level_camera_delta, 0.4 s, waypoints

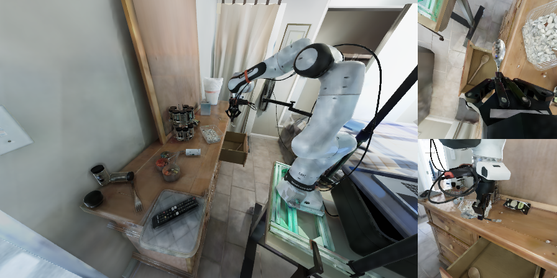R 208 404 927, -1 99 -15, -100 -2 -3, 6. Camera 801, 2 54 84, 100 -4 0

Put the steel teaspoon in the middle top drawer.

R583579591498563500494
